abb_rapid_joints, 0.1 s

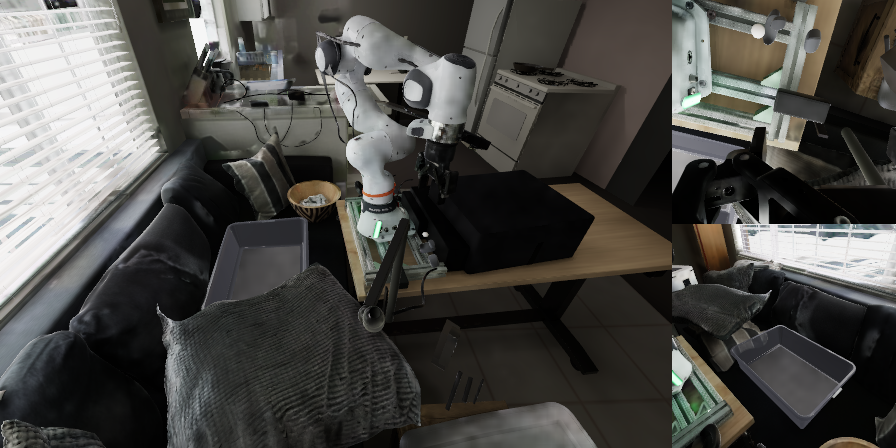R joints 114 -55 -5 -160 -4 104 98, -85 251 625, 1 0 -100, -25 97 -1, 87. Camera 253 974 1078, -8 -80 -59, -99 10 0
MoveAbsJ [114.4,-54.8,-4.5,-160.4,-4.2,104.5,98.4], vmax, fine, tool0;
g_MoveTo 87.0;

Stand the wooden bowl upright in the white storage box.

MoveAbsJ [104.3,-55.6,-6.7,-161.9,-5.9,105.8,92.7], vmax, fine, tool0;
g_MoveTo 87.4;
